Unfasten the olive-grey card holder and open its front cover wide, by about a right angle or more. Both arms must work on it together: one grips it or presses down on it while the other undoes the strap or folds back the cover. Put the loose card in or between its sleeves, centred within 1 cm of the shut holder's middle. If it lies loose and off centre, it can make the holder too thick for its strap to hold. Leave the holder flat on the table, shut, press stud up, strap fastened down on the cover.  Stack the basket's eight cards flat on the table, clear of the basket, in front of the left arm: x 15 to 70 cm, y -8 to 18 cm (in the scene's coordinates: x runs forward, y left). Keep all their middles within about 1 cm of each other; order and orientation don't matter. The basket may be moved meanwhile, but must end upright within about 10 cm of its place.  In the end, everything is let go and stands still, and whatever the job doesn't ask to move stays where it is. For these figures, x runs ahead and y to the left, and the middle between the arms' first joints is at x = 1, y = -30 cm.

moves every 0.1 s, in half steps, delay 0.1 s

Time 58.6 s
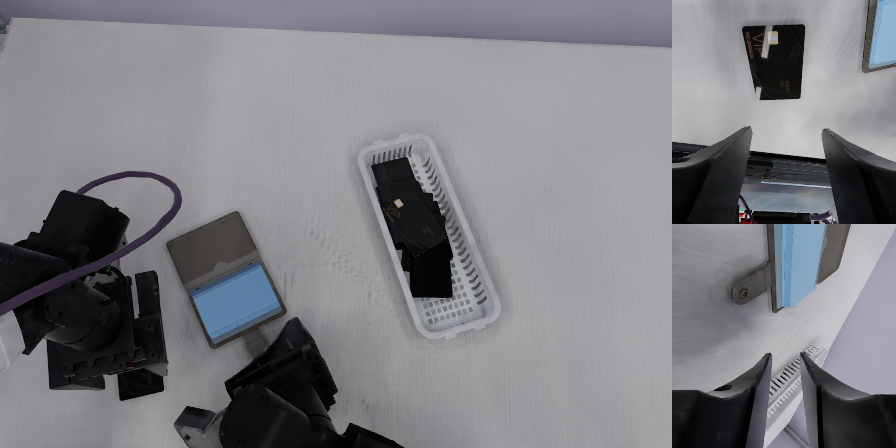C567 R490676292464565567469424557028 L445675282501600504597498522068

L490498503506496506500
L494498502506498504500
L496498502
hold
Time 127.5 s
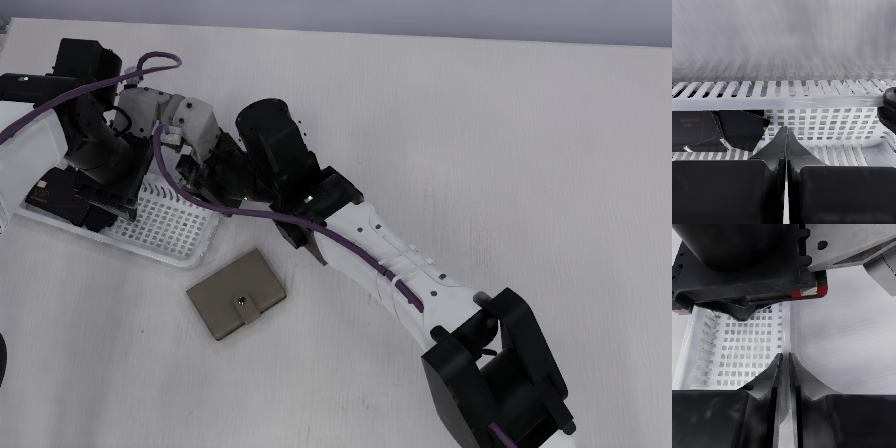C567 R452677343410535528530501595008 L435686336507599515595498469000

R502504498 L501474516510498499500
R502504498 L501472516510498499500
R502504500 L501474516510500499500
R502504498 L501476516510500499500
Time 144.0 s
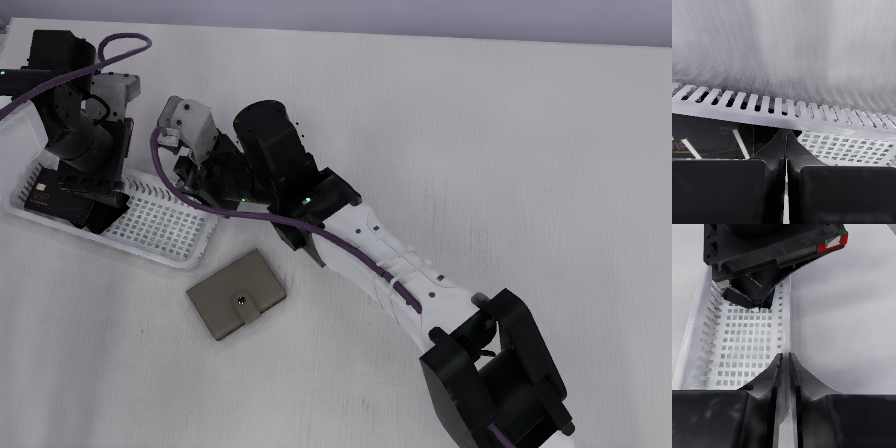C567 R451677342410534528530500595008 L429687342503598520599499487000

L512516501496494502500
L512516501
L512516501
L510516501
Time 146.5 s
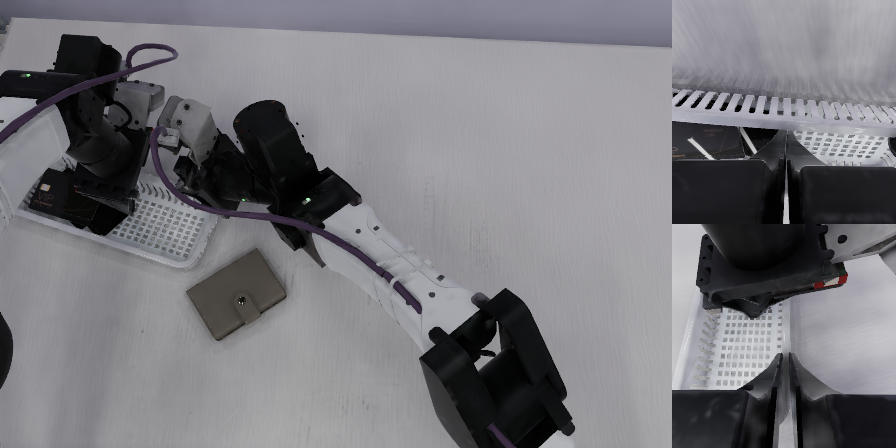C567 R451677342410534528530500595008 L434688339503599517597501478000

L514462491508516496500
L510462493508514496500
L506460498508510496500
L504460498508508496500
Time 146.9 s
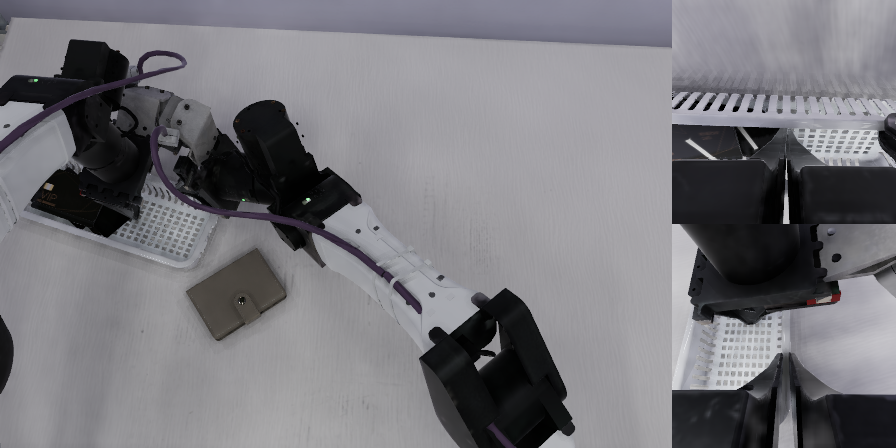C567 R451677342410534528530500595008 L436688338504599516596500473000

L500458500510506497500
L500460500510506497500
L500460502510506497500
L500464508510504497500
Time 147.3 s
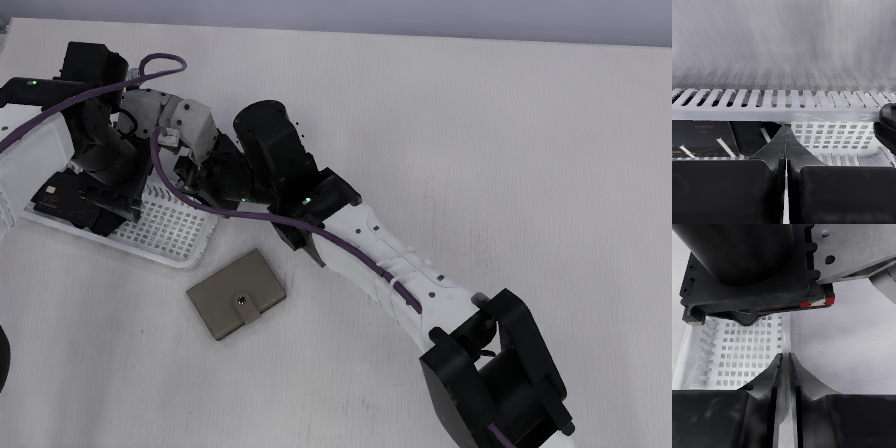C567 R451677342410534528530500595008 L436687336505599516596500471000

L500476508506502500500
L498492504
hold
hold
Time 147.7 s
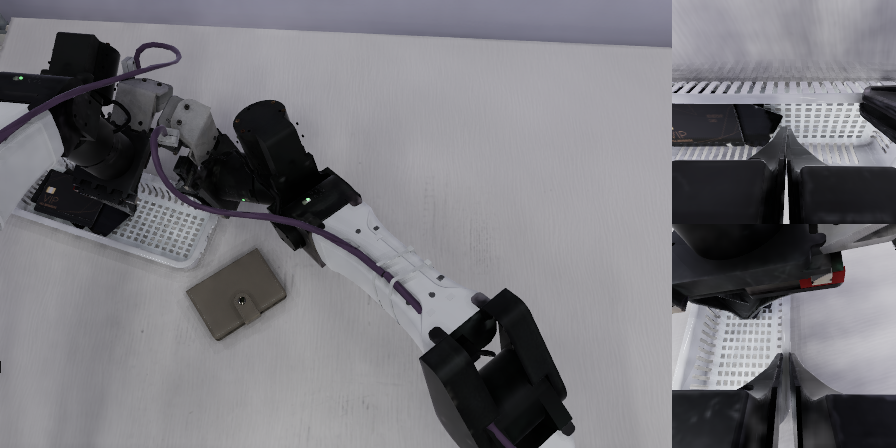C567 R451677342410534528530500595008 L436683337506598520595500469000

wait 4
L498504500
L498506498
L498508496
L498508496
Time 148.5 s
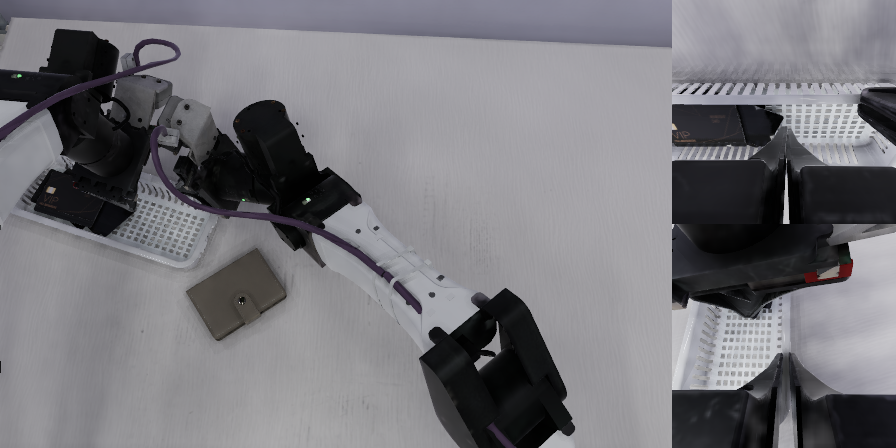C567 R451677342410534528530500595008 L436682338506598521595500469000

L498508496
L498508496
L498508498
L498508498
L498506498
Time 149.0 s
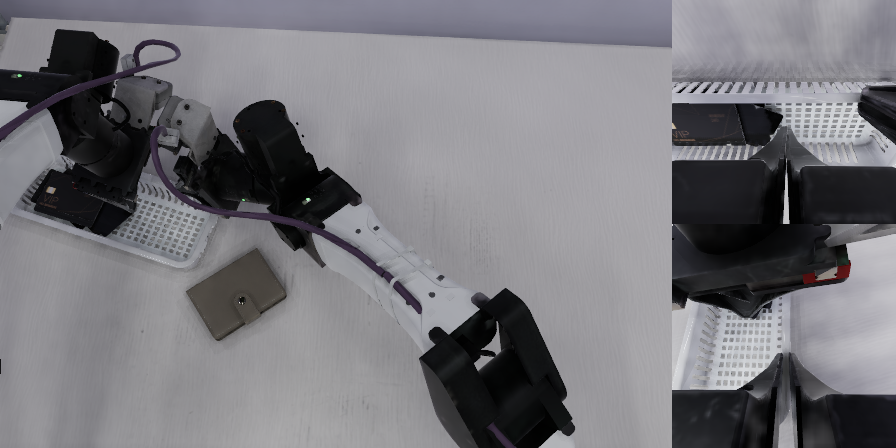C567 R451677342410534528530500595008 L436682338506598520595500469000

L500504498
hold
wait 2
L488474499
L476448497
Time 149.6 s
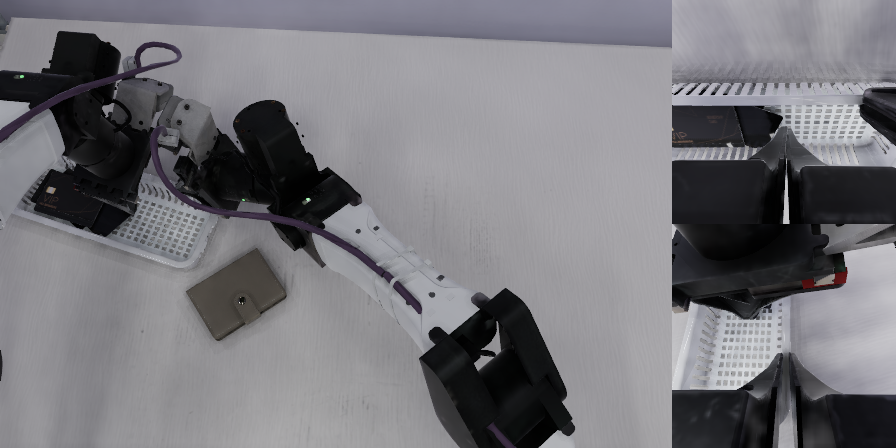C567 R451677342410534528530500595008 L436683337506598519595500469000

L464432492506500498514
L453424486512500495507
L444436469524500493512
L444438459537502488500
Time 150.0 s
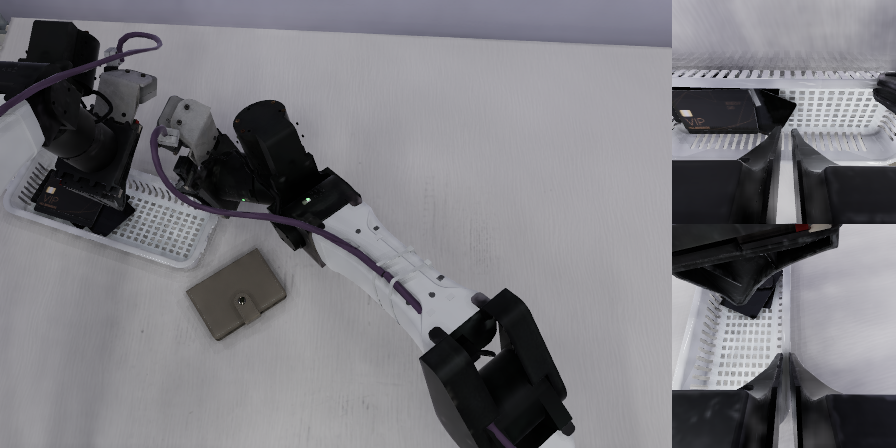C567 R451677342410534528530500595008 L431678337506598520596500471009

L446444461551506483516
L449448483563506483511
L448454499569508482518
L450458505571508482511
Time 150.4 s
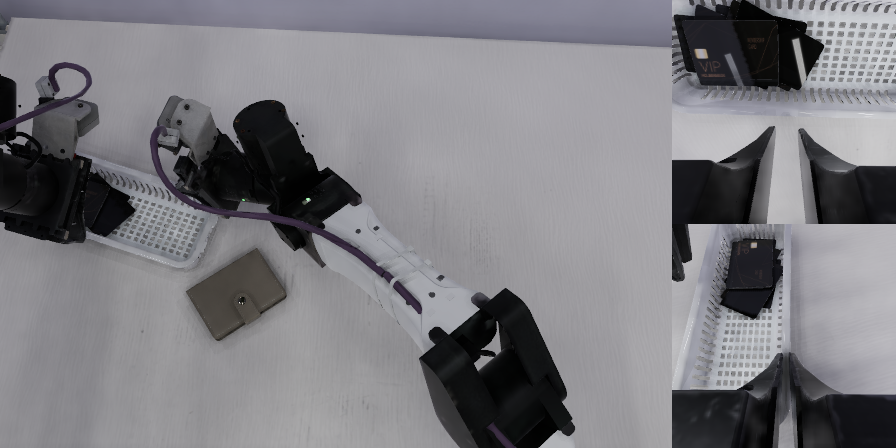C567 R451677342410534528530500595008 L421674324510594533596499473024

L452458505571510482518
L452456505571510484511
R500484496514500493493 L458458504573512484515
R498466492529500486493 L462464502573512486508
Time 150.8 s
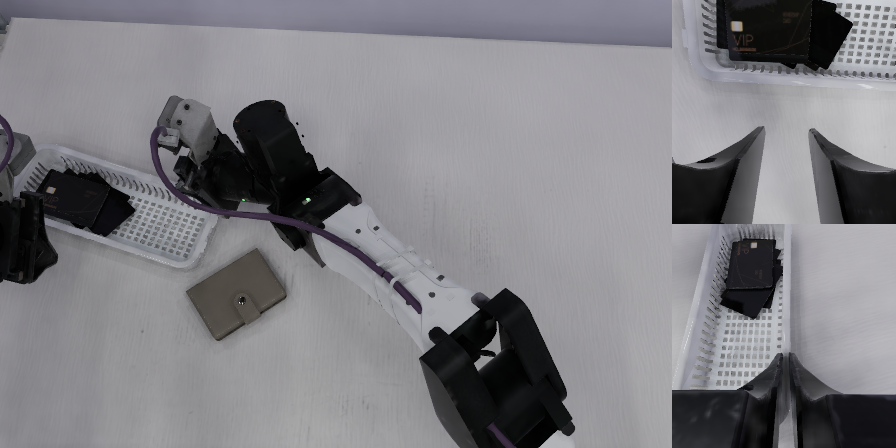C567 R451677342410534528530500595008 L411674318516582555597497475044

R497450490543498480493 L470476500573514486505
R494434492553500477493 L474482501573514488500
R487424491561500477493 L478486503576514490500
R483416489565498479493 L480486503578514492500
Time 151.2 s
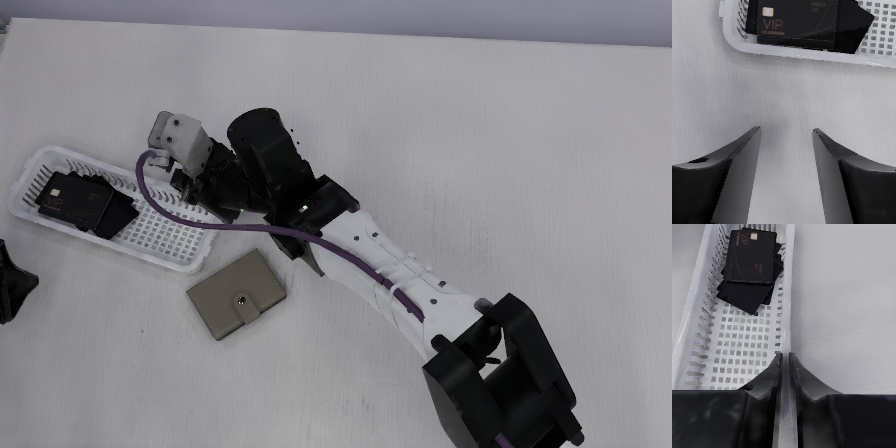C567 R452677340414539532529487595008 L404679312522565573597493477050

R479406489569496482493 L478482503580514494500
R475396489573494486493 L478484501580514494500
R474392491575494488493 L488476509562514499500
R471390489578494490493 L501458516548516503500
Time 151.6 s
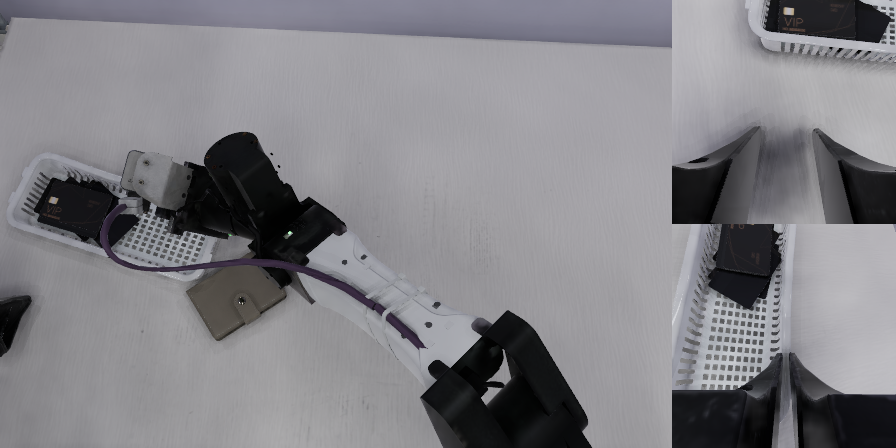C567 R452675336419544539523463590008 L399685308524542587597493476050

R469390488578494492492 L507450518532514508500
R467392486578494492492 L511456513524512507500
R467398484576494492492 L514472505516510503500
R469400482576494492492 L514478503512508501500
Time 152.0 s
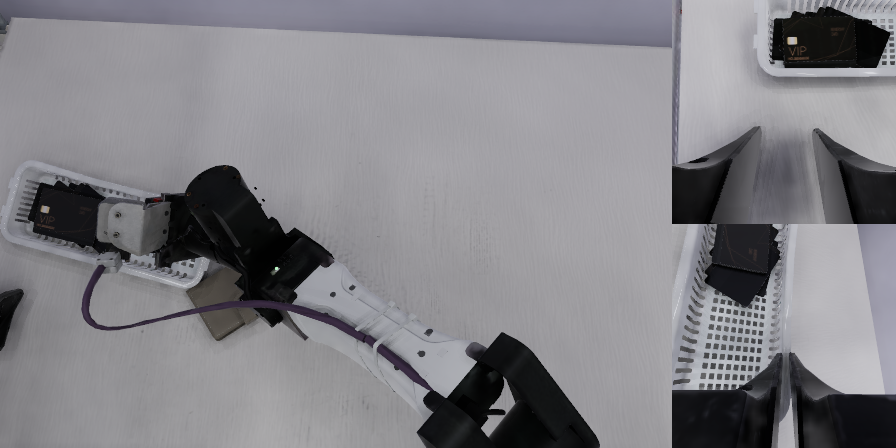C567 R450671332421540547515438577009 L397682310526531591596498473050

R471408479572494494492 L514482501510508499500
R473412479566494497492 L512486499506506500500
R475418481558494499492 L508492498
R479424489544496502492 L504494498
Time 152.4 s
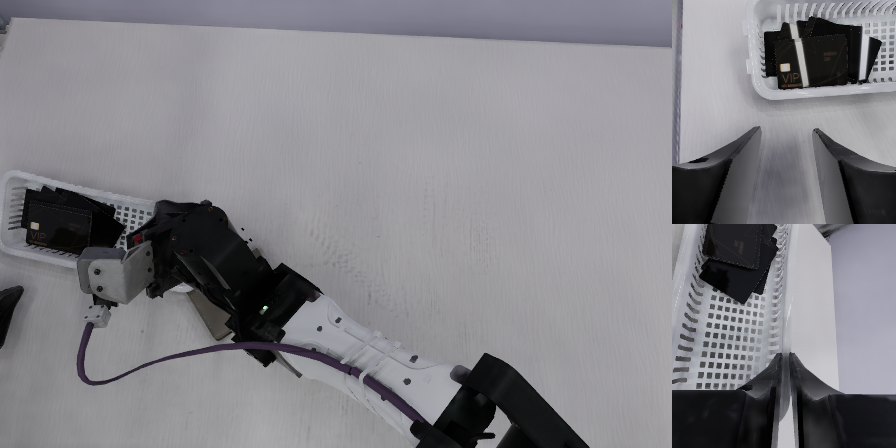C567 R448668328422533553506419559009 L399680311529528592595499470050

R482428491540496504492 L502496498
R481432489536498504492 L500494500
R483436485538498504492 L498496500
R483438483538498504492 L498496502
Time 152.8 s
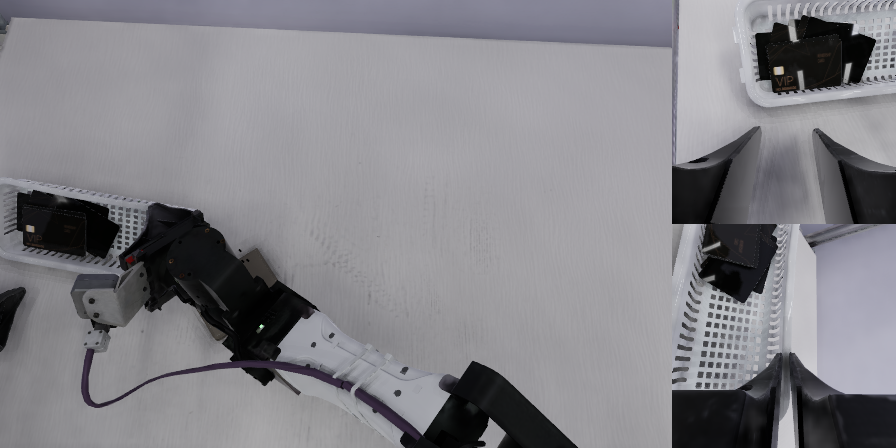C567 R447666327422528556502412547009 L399679310530527592595499469050

R483440485534498504492
R485440491524498507492
R488442495518500507492
R488444497514500507492
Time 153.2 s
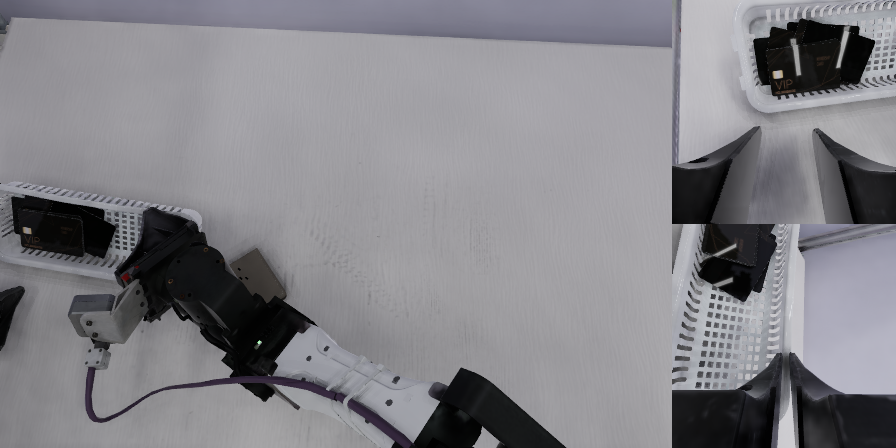C567 R446666325422525558499408538009 L399679310529527592595500469050

R488446497515500509492
R490446497513500509492
R490448499513500509492
R492450500511500509492
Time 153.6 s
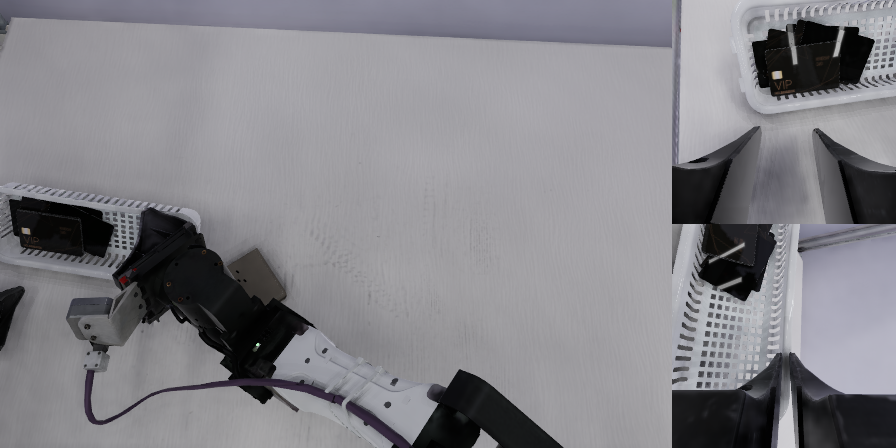C567 R445665324422524558498407536009 L399679310529527592595500469050

R492452500509500510492
R494454502507500510492
R494456502507500510492
R496458504505500510492
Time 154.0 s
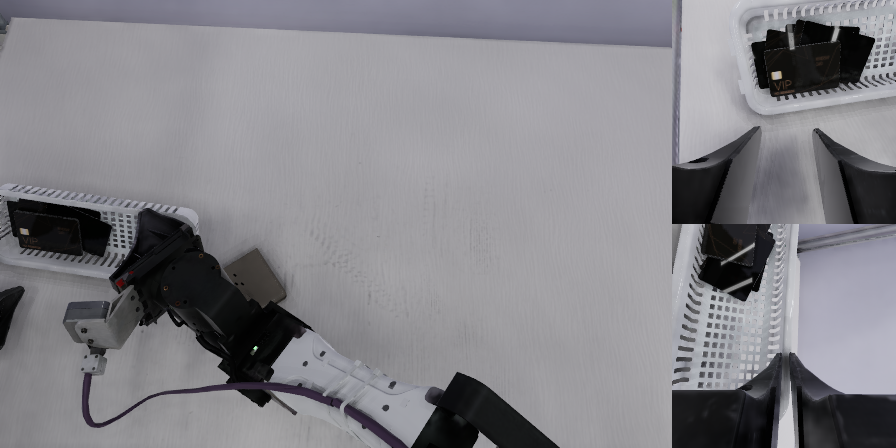C567 R445664324422523558498406535009 L399679310529527592595500470050

R496460504505500510492
R496464504505500510492
R498466504505500510492
R496468504505500510492
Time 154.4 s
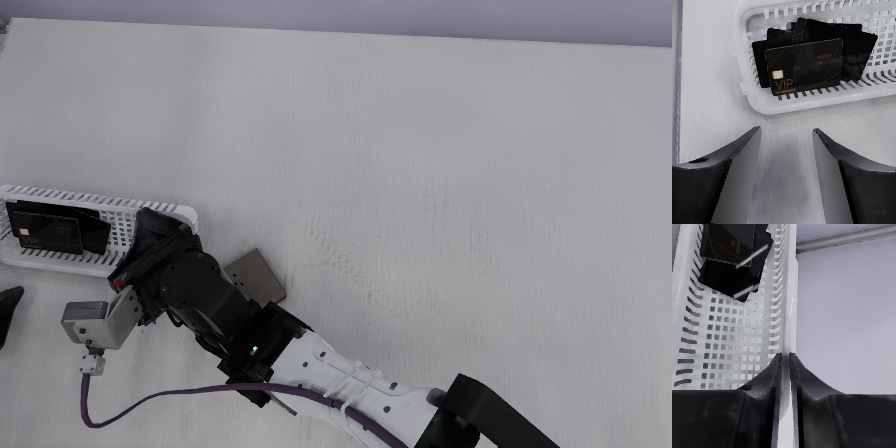C567 R445663324422523558498406534009 L399679310529527592595500470050

R498470504504500508492
R496472504504500508492
R496476504502500508492
R496480504502500506492
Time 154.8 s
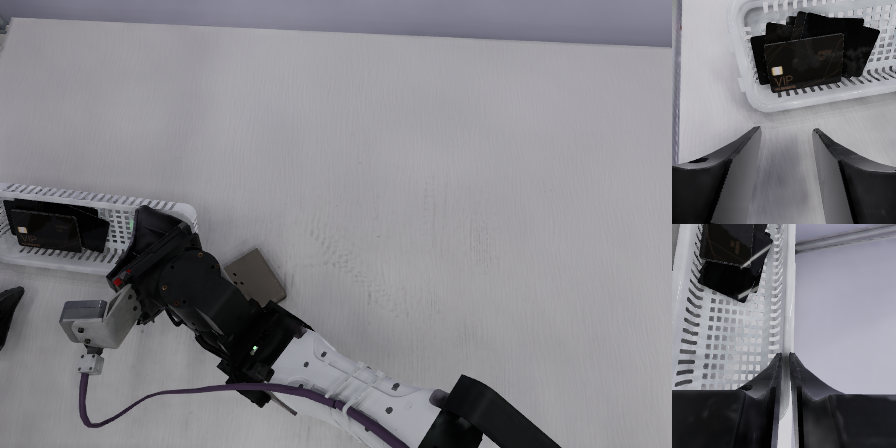C567 R445662324422522558499406534009 L399679310529528592595500470050

R498484504502500506492
R498488504
R498488504
R500492504
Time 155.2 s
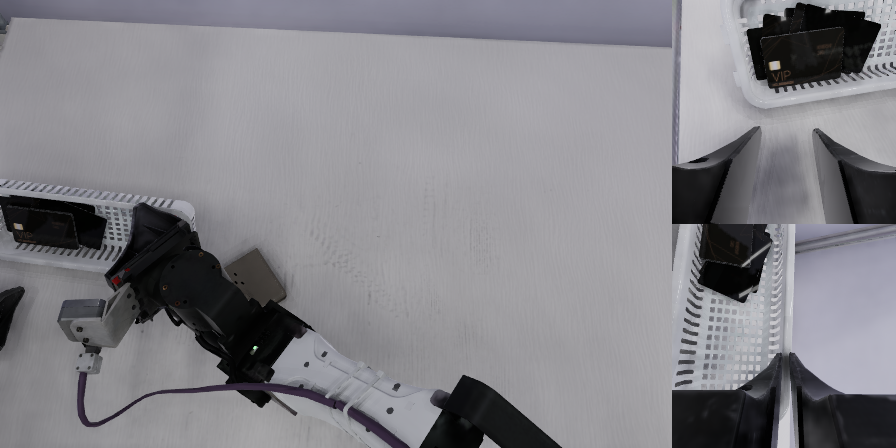C567 R445660324422520559500405533009 L399679310529528592595500470050

R500494504
R500496502
R500496502
R500496504
R500498496508500500492 L510496499502496500500
R497498486518500499492 L520494499502490500500
